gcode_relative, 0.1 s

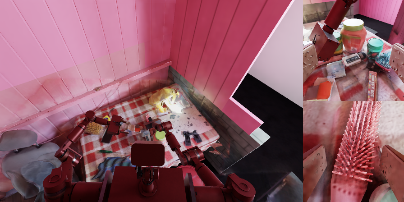R 634 25 26, 62 31 -73, 45 -89 1, 52. L 471 178 197, -8 -95 -31, -100 8 -1, 73. Camera -80 -17 1224, 63 2 -78, 3 -100 0

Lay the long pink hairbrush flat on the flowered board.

T1 G91 G1 X0.8 Y0.3 Z1.3 A0.1 B-0.8 C0.1 S52.0
T2 G91 G1 X0.0 Y0.0 Z0.0 A0.0 B0.0 C0.0 S74.0
